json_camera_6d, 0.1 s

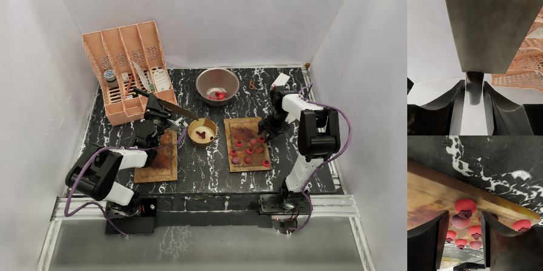R 275 3 1051, 1 49 87, 53 73 -42, 42. L -202 -145 928, 12 -89 44, -30 39 87, 22. Camera 971, -1 -48 -88
{"right": {"position": [0.275, 0.003, 1.051], "rotation": [0.847, -0.466, 0.257, 0.532, 0.735, -0.421], "gripper": 0.042}, "left": {"position": [-0.202, -0.145, 0.928], "rotation": [0.945, 0.240, 0.224, -0.305, 0.389, 0.869], "gripper": 0.022}}

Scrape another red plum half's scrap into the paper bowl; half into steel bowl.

{"right": {"position": [0.276, 0.006, 1.063], "rotation": [0.842, -0.472, 0.261, 0.540, 0.737, -0.407], "gripper": 0.043}, "left": {"position": [-0.202, -0.145, 0.928], "rotation": [0.945, 0.240, 0.223, -0.304, 0.388, 0.870], "gripper": 0.000}}
